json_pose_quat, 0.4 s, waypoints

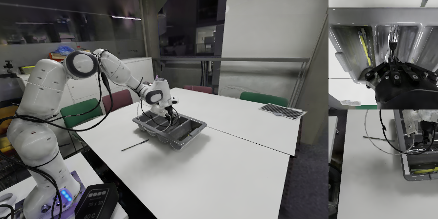R 694 -74 123, 19 -2 -98, 0 100 -2, 6. Camera 51 -684 650, 63 65 -42, 69 -72 -7
{"arm": {"position": [0.694, -0.074, 0.123], "rotation": [0.097, 0.002, 0.995, -0.008], "gripper": 0.006}}

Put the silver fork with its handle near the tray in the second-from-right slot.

{"arm": {"position": [0.720, -0.073, 0.064], "rotation": [0.126, 0.004, 0.992, -0.002], "gripper": 0.000}}
